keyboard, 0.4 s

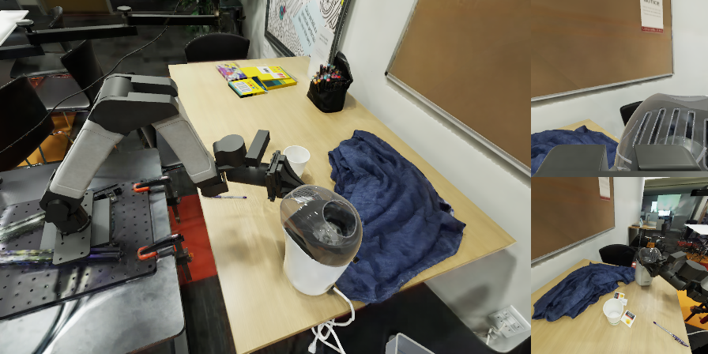R 137 458 400, 94 -17 -29, -28 8 -96, 1. Camera 662, 5 72 70, 100 -7 0

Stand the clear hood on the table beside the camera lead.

> a3 r69 l3 x1
